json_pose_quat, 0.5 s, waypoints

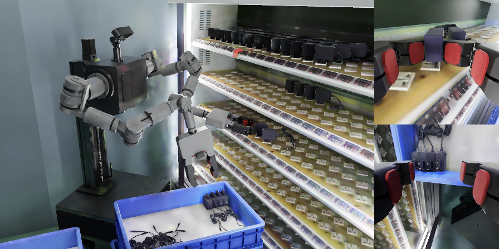R 520 -72 183, 16 18 -97, -74 -63 -24, 106. L 753 173 404, 99 -1 -17, -2 -100 -5, 3. Camera 986 -1615 1076, -32 88 -34, 94 34 0
{"right": {"position": [0.520, -0.072, 0.183], "rotation": [0.115, -0.901, 0.416, -0.038], "gripper": 0.106}, "left": {"position": [0.753, 0.173, 0.404], "rotation": [0.014, -0.764, 0.026, -0.644], "gripper": 0.003}}

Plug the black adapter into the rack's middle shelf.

{"right": {"position": [0.517, -0.071, 0.180], "rotation": [0.115, -0.901, 0.418, -0.036]}, "left": {"position": [0.753, 0.173, 0.399], "rotation": [0.012, -0.770, 0.026, -0.638], "gripper": 0.000}}
